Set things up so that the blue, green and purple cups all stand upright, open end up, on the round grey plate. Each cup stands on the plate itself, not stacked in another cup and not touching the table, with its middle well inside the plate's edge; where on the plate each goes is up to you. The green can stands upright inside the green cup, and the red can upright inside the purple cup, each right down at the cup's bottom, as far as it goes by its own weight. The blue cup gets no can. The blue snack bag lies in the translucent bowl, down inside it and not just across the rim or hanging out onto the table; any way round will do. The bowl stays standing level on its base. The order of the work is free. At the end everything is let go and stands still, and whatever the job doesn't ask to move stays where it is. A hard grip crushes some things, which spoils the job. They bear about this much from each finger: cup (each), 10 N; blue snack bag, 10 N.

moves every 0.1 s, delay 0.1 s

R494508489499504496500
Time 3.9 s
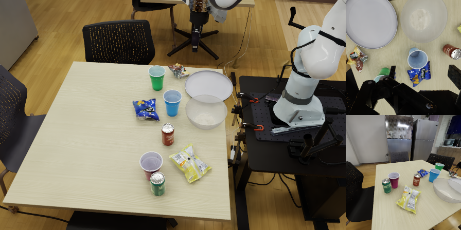C548 R526675501498600498481498402086e638576474

R488515478498507492500
R477528460496513486500
R469537445495517481500
R462544437493521477500
R457548434492522475500
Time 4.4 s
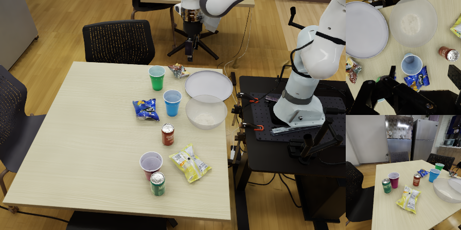C548 R520684487511599494467497406086e624578474

R455550434490523475500
R454549435489523475500
R454548435487524476500
R454547434486524477500
R454546434485523478500
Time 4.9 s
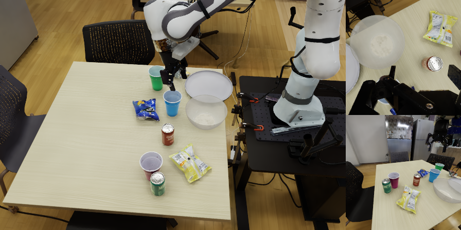C548 R506702461532591473441497419086e593589474

R455545433484523478500
R455544432483522479500
R455544432482522480500
R454543432481522481500
R454543433479522482500
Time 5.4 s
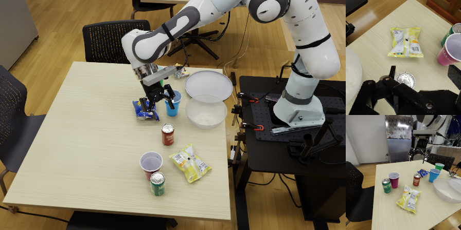C548 R491720436540574445420498439086e570610474

R457539439480521484500
R460535445480519486500
R467525458484515489500
R473517468487512492500
R480506481491508494500
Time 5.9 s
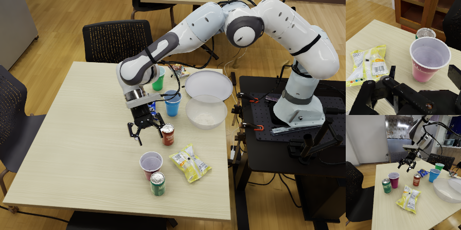C548 R480735416535555424409499458086e558631474

R487498490495506496500
R491494496497504497500
R495492499498503497500
R497492499498502497500
R499494499498502497500
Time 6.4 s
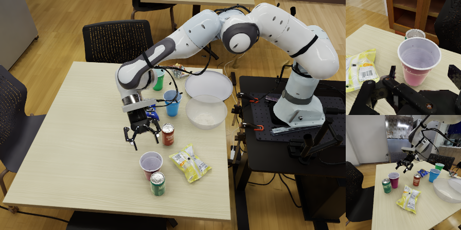C548 R476736414532552421408499461086e556637475

R500495499498501498500
R501497500
hold
hold
hold
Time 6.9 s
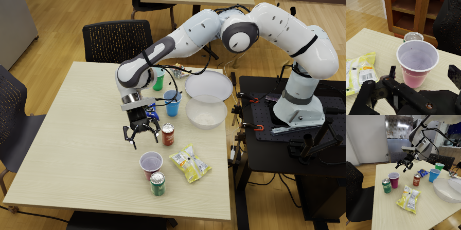C548 R476735414532550420407500463086e556638475

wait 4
R499516498
R497532495501499502500
R497545491
R498554487500500502500
R498553482
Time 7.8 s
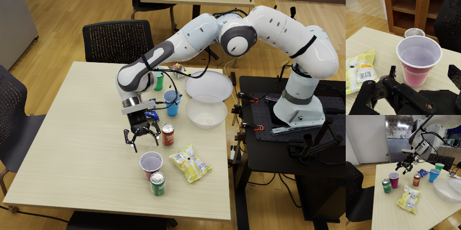C548 R477743412533548419407501462086e555643475

R498547480500501504500
R500538478500501504500
R503530477501501504500
R506520478502501504500
R507512479503500504500
